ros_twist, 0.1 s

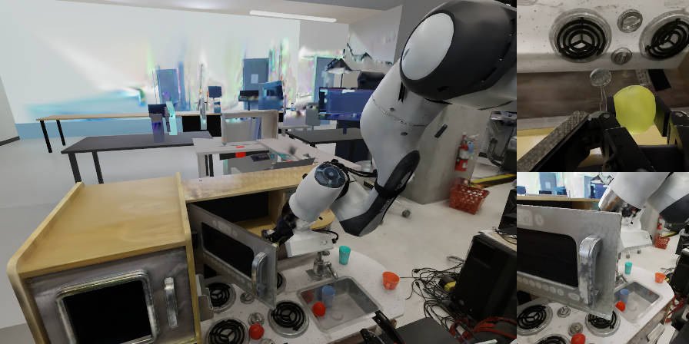R 624 70 248, 50 19 -85, -16 98 13, 39. Camera 6 306 720, 90 -27 -33, -29 -96 0

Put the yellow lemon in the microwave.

twist: {linear: {x: 0.092, y: 0.099, z: 0.070}, angular: {x: -0.08, y: -0.40, z: 0.31}}
gripper: {position: 0.000}
